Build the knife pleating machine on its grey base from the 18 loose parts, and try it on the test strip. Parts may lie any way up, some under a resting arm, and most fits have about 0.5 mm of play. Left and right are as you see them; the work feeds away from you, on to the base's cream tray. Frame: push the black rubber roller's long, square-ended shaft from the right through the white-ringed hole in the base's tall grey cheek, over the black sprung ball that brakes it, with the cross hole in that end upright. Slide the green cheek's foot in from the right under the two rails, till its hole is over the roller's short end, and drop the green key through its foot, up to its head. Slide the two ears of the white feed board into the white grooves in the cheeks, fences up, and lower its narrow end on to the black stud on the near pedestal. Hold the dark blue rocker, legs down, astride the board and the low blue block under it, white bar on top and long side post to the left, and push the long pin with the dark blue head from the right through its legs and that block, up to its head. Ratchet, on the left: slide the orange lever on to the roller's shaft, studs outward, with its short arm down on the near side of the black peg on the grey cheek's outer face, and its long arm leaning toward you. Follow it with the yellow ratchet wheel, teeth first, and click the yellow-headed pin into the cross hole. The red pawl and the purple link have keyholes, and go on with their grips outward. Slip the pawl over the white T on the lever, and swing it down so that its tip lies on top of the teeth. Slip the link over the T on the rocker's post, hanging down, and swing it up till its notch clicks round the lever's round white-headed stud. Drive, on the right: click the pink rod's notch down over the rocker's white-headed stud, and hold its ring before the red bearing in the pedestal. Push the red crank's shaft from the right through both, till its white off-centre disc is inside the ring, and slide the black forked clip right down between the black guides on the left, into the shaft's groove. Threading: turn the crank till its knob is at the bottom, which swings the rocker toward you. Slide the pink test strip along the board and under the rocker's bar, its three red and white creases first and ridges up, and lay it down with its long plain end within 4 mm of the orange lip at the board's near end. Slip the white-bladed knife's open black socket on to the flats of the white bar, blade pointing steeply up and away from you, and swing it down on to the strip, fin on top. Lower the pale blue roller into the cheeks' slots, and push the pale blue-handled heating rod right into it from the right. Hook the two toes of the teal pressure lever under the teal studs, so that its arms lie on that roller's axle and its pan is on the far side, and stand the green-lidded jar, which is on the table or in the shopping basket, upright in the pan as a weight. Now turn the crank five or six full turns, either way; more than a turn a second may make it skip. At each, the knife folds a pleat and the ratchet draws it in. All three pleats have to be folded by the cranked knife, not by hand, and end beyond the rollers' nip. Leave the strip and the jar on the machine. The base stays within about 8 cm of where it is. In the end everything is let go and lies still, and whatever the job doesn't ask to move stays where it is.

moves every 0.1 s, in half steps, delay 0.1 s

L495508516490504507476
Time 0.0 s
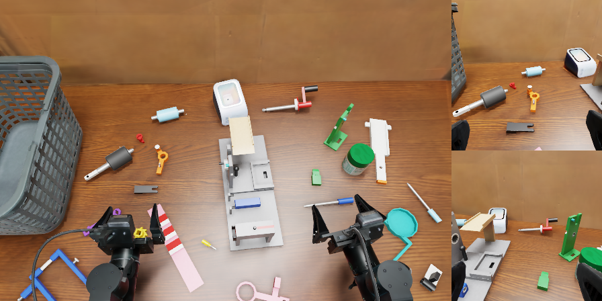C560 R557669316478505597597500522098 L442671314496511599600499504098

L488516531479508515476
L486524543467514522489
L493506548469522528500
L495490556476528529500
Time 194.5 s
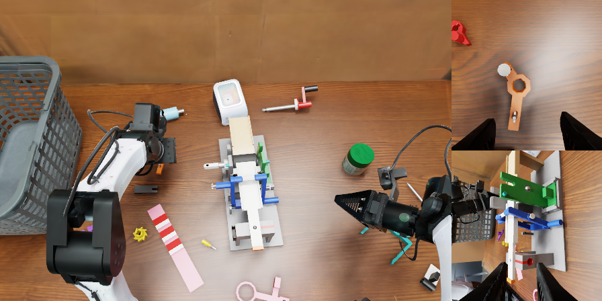C560 R558668316424547546554584503026 L449699363499592538600499506054

L492502502
L496498504
hold
hold
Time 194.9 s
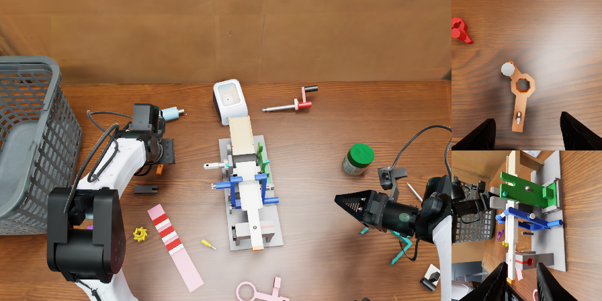C560 R558668316424547546554584504026 L448700363498592538600499506054

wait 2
L499522510
L495540516500498500500
L495546512
L496544506
L498534508
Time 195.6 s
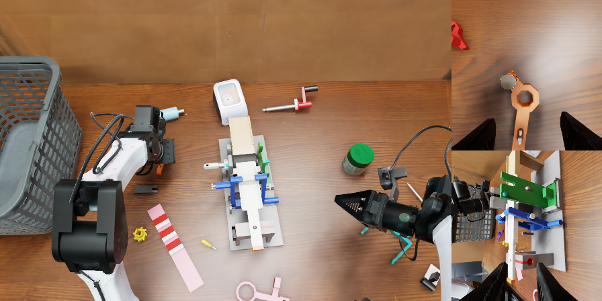C560 R558668316424547546554584504026 L447706366498592539600499507054

L498530508
L498524504
L498518504
L500514506
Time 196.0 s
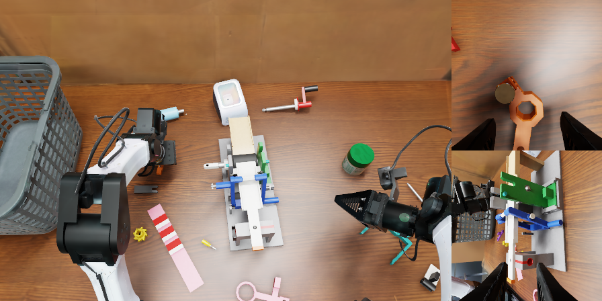C560 R558668316424547546554584504026 L447710367498593538600499507054

L500516506
L500518506
L500518504
L500514504
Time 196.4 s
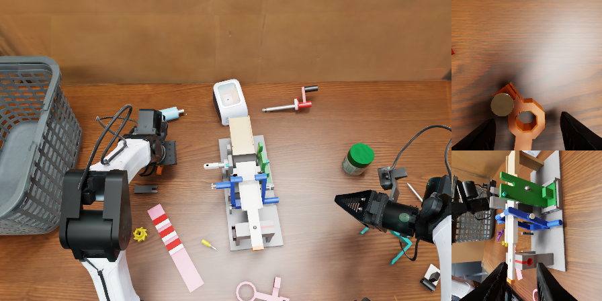C560 R558668316425547546554584503026 L447713369498592538600499507054

L500508502
hold
hold
hold
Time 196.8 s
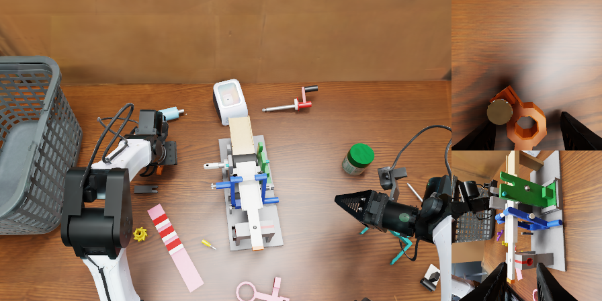C560 R558668316425547546554584503026 L447714369498592538600499507054

L500502498500500500471
L500502498500500500471
L500502498498500500487
L500502496498500500495
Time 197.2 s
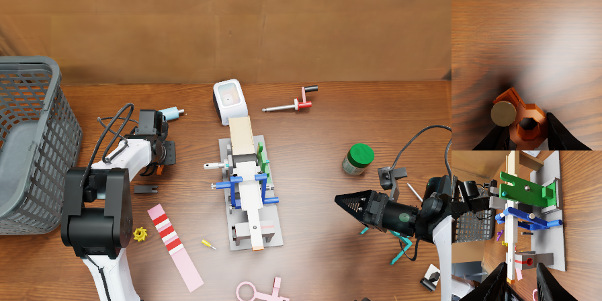C560 R558668316425547546554584503026 L447714369498592538600499507030

L500502498498500500495
hold
L500502498498500500506
hold
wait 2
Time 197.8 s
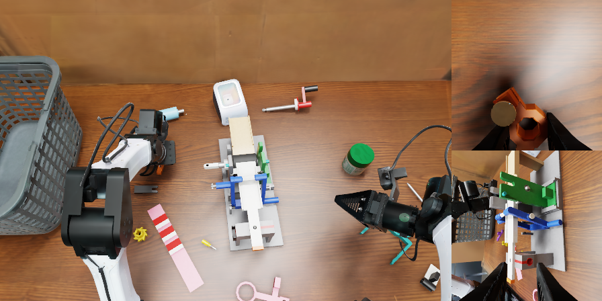C560 R558668316425547546554584503026 L447714369498592538600499507030

L500484498500500500490
L500466498
L500448500
L500432506
L508432508505492488490
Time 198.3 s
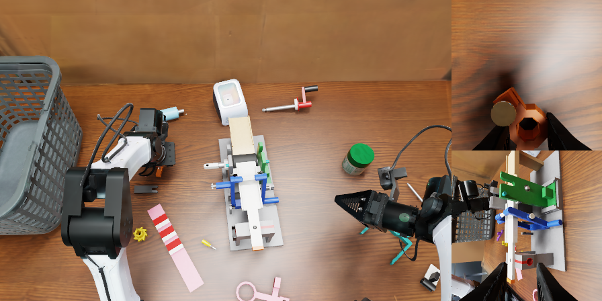C560 R558668316425547546554584503026 L447713366498595532600500507030

L514432505503486474490
L522438503500480462490
L530442500500476456490
L538444500497474452490
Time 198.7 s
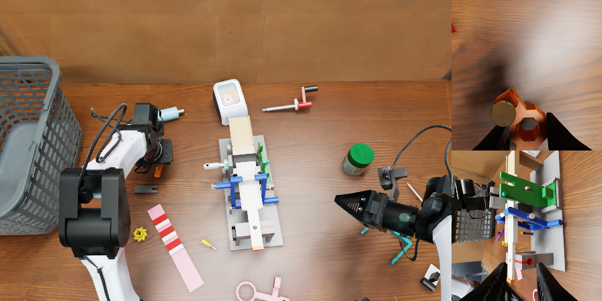C560 R558668316425547546554584503026 L446709364505597526598491515030

L542448496495474450490
L542448498495472448490
L542452494493472448490
L542454494491472448490
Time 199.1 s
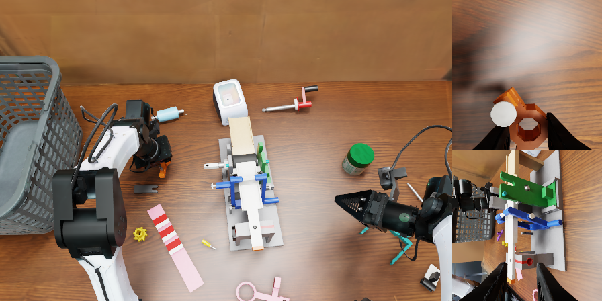C560 R558668316425547546554584503026 L450707362522596520592473529030

L544456492491474448490
L544456492489474449490
L544458490487474447490
L544460490487474447490
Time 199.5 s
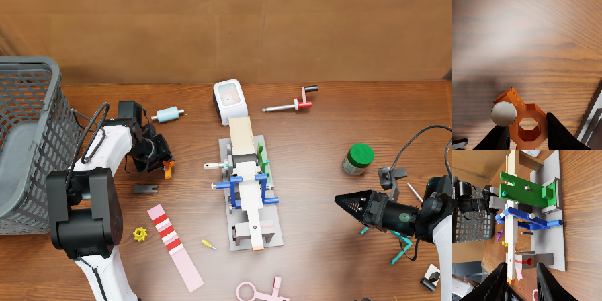C560 R558668316425547546554584503026 L454704359539591516580458543030

L542462490487474447490
L543464482483474447490
L543468476481474447490
L544474470479474445490
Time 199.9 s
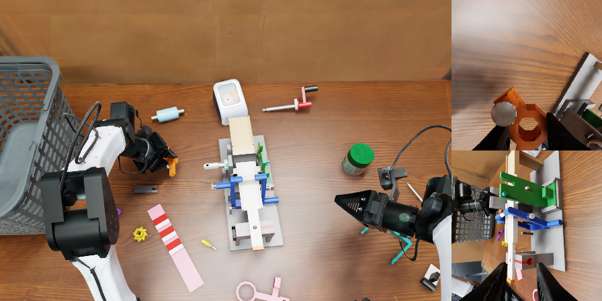C560 R558668316425547546554584503026 L457701359555582517563446556030

L544472470479474445490
L543466472479476445490
L541460472481476445490
L541458474481476445490
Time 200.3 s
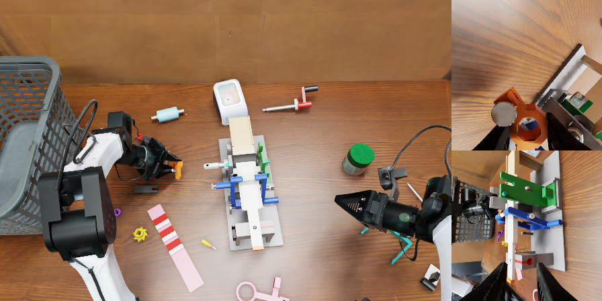C560 R558668316425547546554584503026 L461701355570570517543441568030

L541454472481474445490
L541448472481474445490
L539442472479476443490
L536440470479476443490
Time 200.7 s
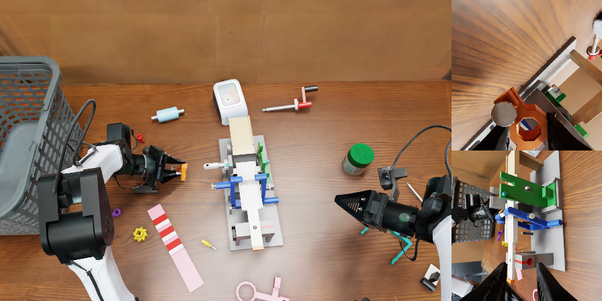C560 R558668316425547546554584503026 L465701353580555522520440578030

L536442470477476443490
L538446468477482449490
L540450470478488457490
L535456472480494467490
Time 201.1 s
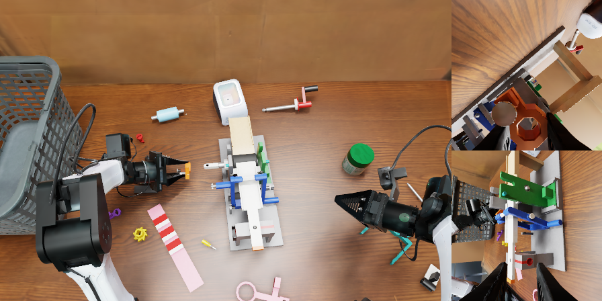C560 R558668316425547546554584503026 L468698352586540530499442581030

L533460476485498477490
L535462480491502482490
L537464480495504486490
L537466480497504486490
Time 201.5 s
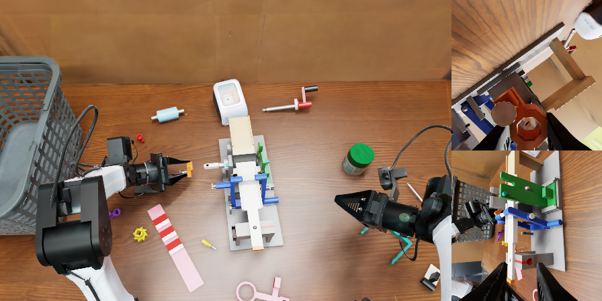C560 R558668316425547546554584503026 L470697352587538531493447584030

L537466480497504488490
L537468478497506488490
L531470478497506490490
L525470479497504490490
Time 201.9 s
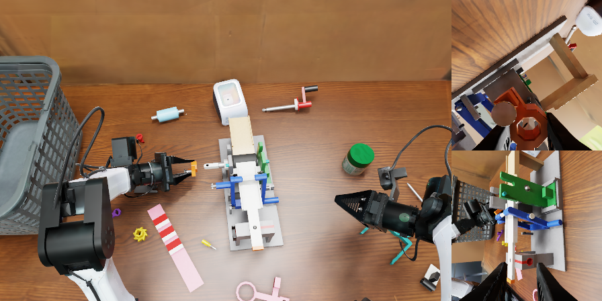C560 R558668316425547546554584503026 L473697352588536531492448585030

L519472481500504492490
L519472479500506492490
L519472481502506492490
L519472481502506492490
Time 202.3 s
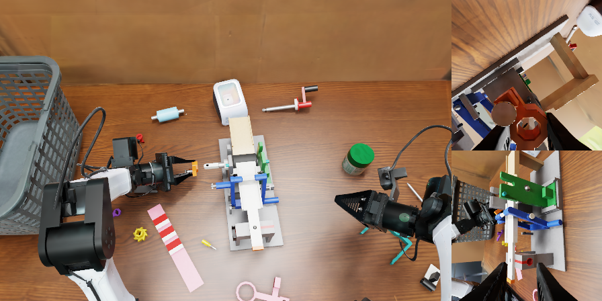C560 R558668316425547546554584503026 L473696351588536531491448585030

L517474483502506492490
L509482489502504494490
L506492494
L502498496
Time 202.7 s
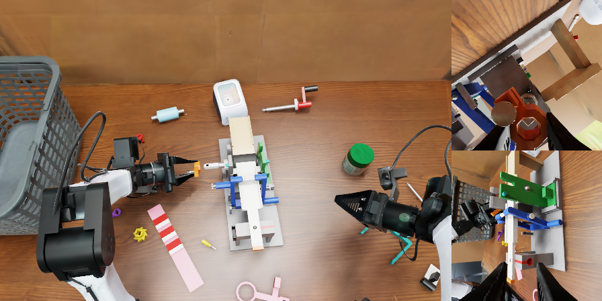C560 R558668316425547546554584503026 L475693350590533529492448585030

hold
hold
hold
L506498500
L512496499500502500490
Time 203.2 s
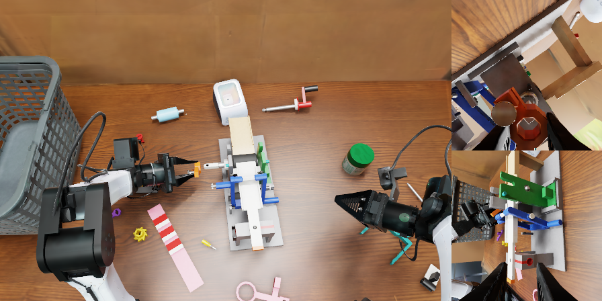C560 R558668316425547546554584503026 L475693349590533529492448585030

L512496499
L512498501
L512498505
L514500503
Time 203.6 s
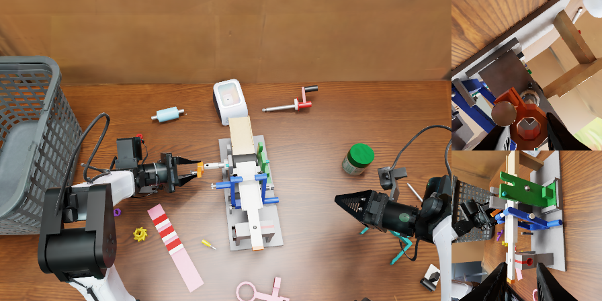C560 R558668316425547546554584503026 L478692349591532528493447584030

L514504503
L510504501
L506502502
hold
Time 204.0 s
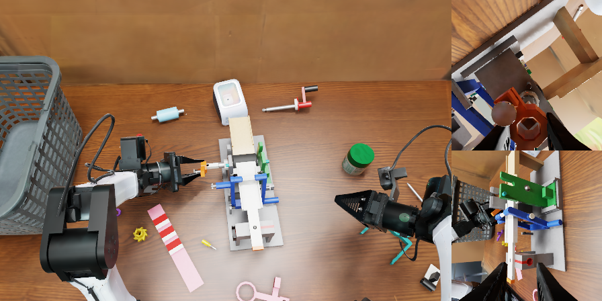C560 R558668316425547546554584503026 L480692349591532528492448585030

hold
hold
L514502503
L528500504
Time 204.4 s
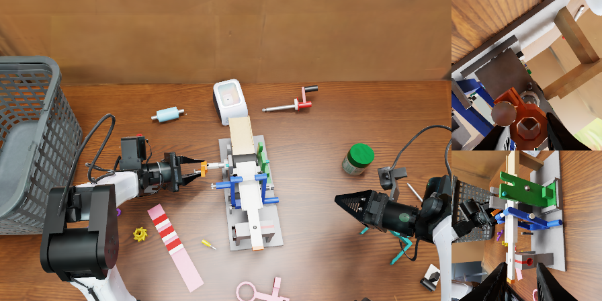C560 R558668316425547546554584503026 L480692350590532528492447585030

L536502504
L534502502494496498490
L522502503494496498490
L520502501494496498490
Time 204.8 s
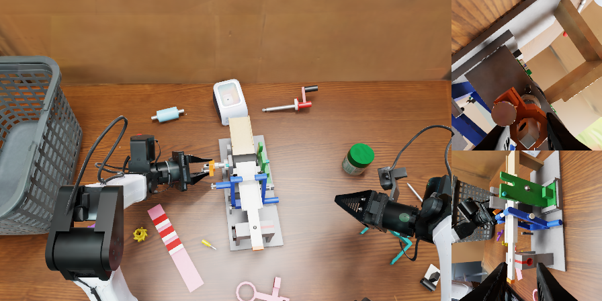C560 R558668316425547546554584503026 L486692350590532529492446584030

L518502503
L520502501
L518502501
L518502501500500500490
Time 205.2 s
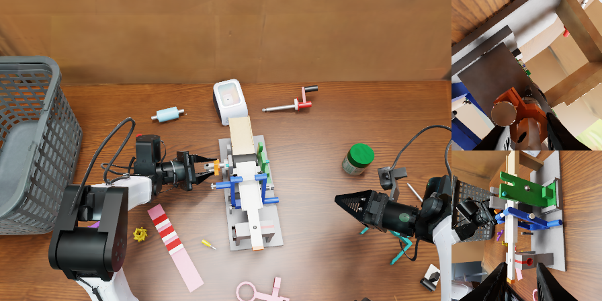C560 R558668316425547546554584503026 L489692350590532530491447584030

L520500503
L520500503504502500490
L514500501
L508500502
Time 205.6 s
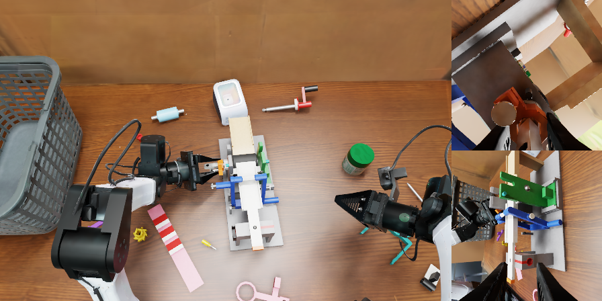C560 R558668316425547546554584503026 L491692351590533530491446583030

L506502502
L506500502
L504500502
L504500502
L504500502
L504500502
L504500500
hold
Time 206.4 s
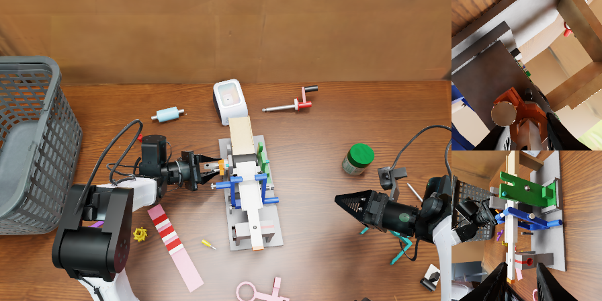C560 R558668316425547546554584503026 L491692351590532530491445583030

hold
L504500500506502500490
L504502500512502499490
L502502500514502499490
L502502500516502501490
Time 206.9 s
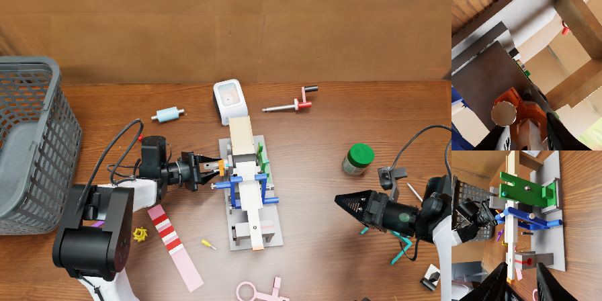C560 R558668316425547546554584503026 L491692351590530532491442581030

L502502500516502503490
L502502500518502503490
L502502500514502503490
L502502500508502504490
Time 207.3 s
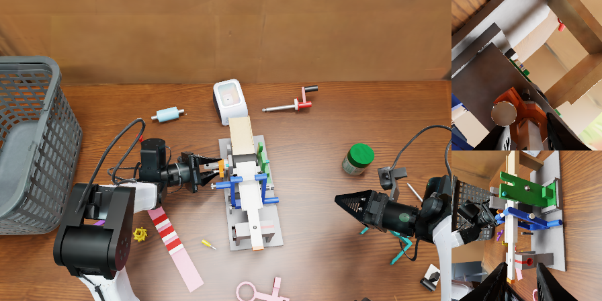C560 R558668316425547546554584503026 L491692351590528533492436577030

L502502500506500504490
L502502500506500502490
hold
hold
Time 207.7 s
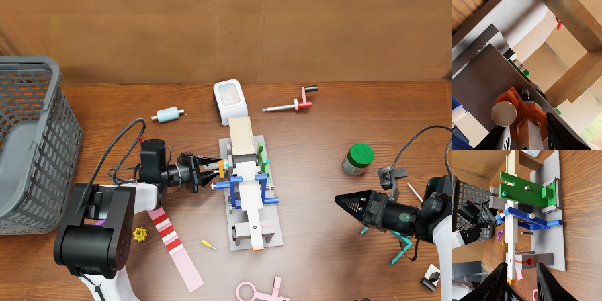C560 R558668316425547546554584503026 L491692351590528534492435575030

hold
hold
hold
L502502500500500502514
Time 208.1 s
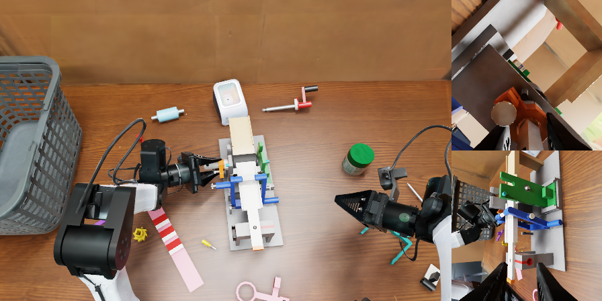C560 R558668316425547546554584503026 L491692351590528534492434575030

L502502500498500502509
L500502500498500500505
L488502507
L486502509
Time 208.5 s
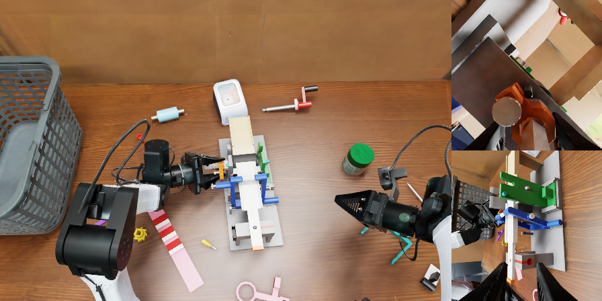C560 R558668316425547546554584503026 L494692350591528532494433574039

L488504507
L490502507
L490502507
L494502506
L496500504
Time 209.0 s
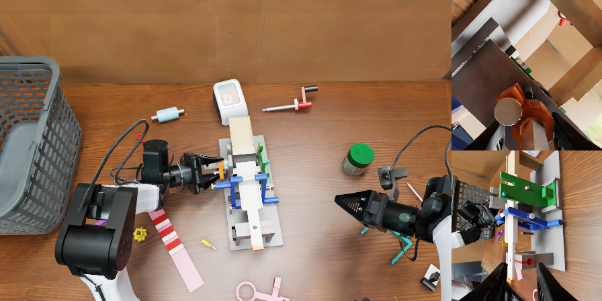C560 R558668316425547546554584503026 L493692350590528532494434575039

L498500504
hold
hold
hold
hold
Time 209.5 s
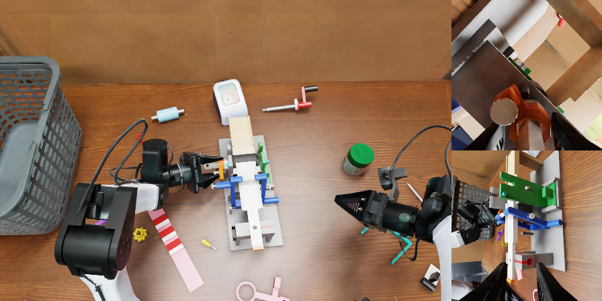C560 R558668316425547546554584503026 L492692350590528533493434574039

hold
L486498499500498502507
L472492496500498502507
L455482488
L449468481510504499500
L447454475516506499500
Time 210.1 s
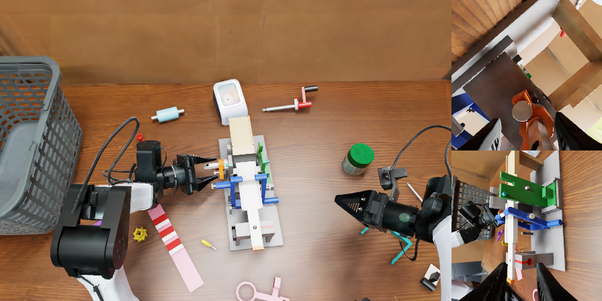C560 R558668316425547546554584503026 L485694350589532534491440580045

L448452471518508499500
L465458476523504515500
L481466483526500529500
L487470489530498542500
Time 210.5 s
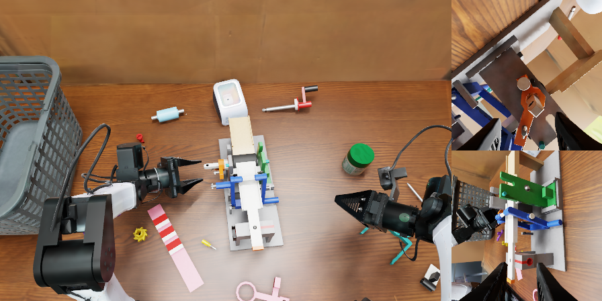C560 R558668316425547546554584503026 L478690346587535534493440580045

L483480491529494551500
L477488489527496555500
L475492485525498557500
L471494482525500559500
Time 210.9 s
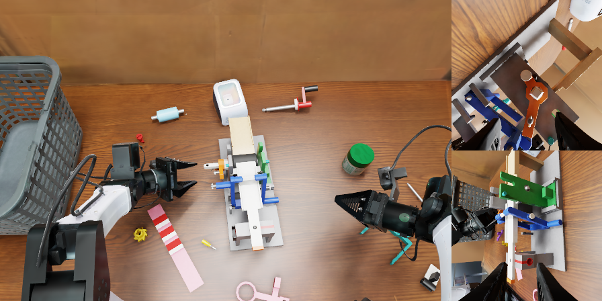C560 R558668316425547546554584503026 L474689342576552539505436577045

L469494478525502561500
L464498472521504561500
L460504466517506561500
L456512460515508559500
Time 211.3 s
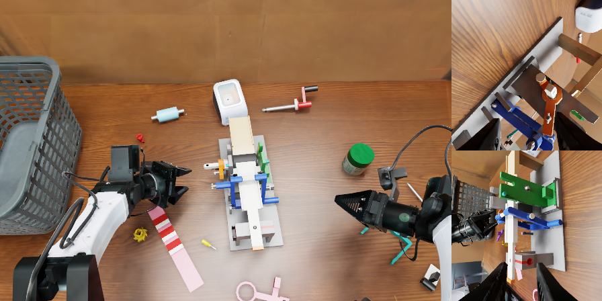C560 R558668316425547546554584503026 L469688337560569541523436574045

L454516456513510559500
L451522449509512560500
L451530443505514562500
L449532443503514562500
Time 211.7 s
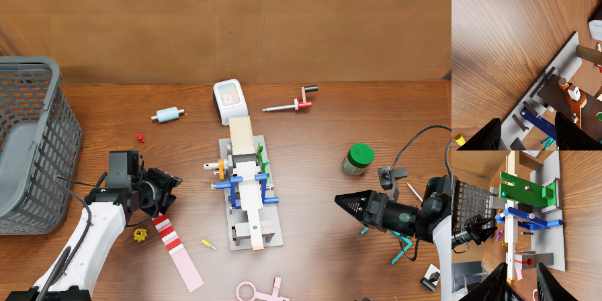C560 R558668316425547546554584503026 L462689330541581541541443571045

L445532441501516560500
L441532439499518560500
L441532439499520560500
L441530439497520560500
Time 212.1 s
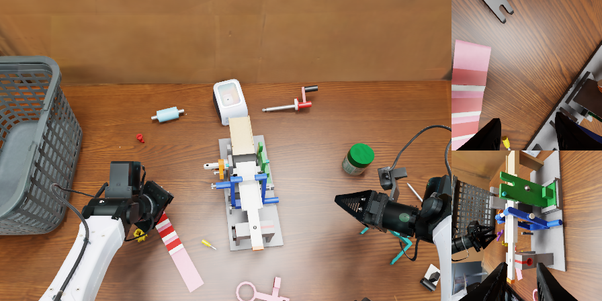C560 R558668316425547546554584503026 L455693322522590538559457568045

L439528437495522558500
L453522454496516544500
L456518458496518542500
L460518458494516540500
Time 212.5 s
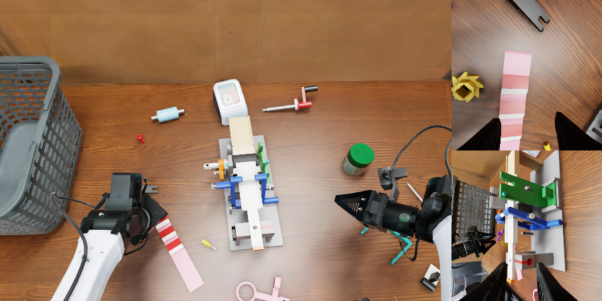C560 R558668316425547546554584503026 L448695315505594534571473565045

L460518456492516538500
L470514468496514530500
L474512469495514526500
L476512469495512524500
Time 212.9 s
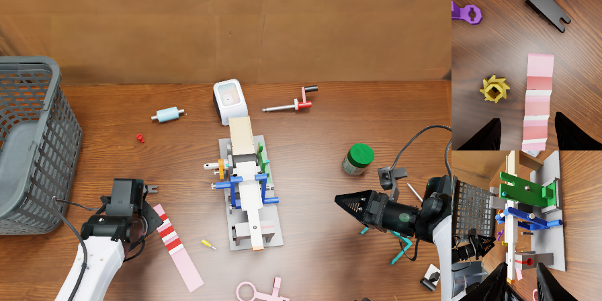C560 R558668316425547546554584503026 L443696311494595532577484562045

L476512469495512524500
L478512471495512522500
L480510471495512520500
L481510473493510520500
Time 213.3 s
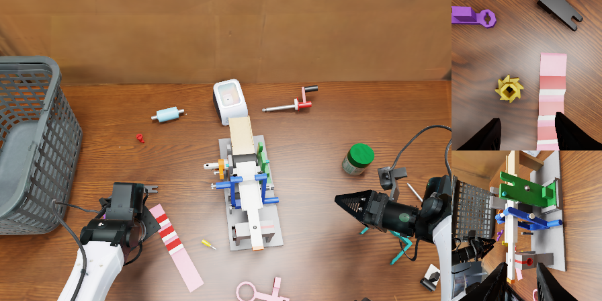C560 R558668316425547546554584503026 L441696309489595531580491559045

L481512473495510520500
L485512477495510518500
L489510481497508514500
L493508484497506510500
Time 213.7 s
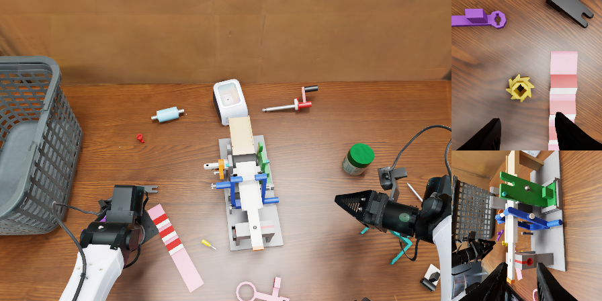C560 R558668316425547546554584503026 L439696307484594529581495558045

L493510484497506510500
L495508484498506508500
L495508486498506508500
L495506490498504506500
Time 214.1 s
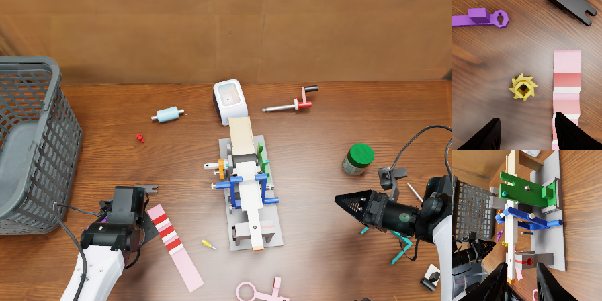C560 R558668316425547546554584503026 L439697306483594529582497557045

L498504494
L498504496
hold
hold
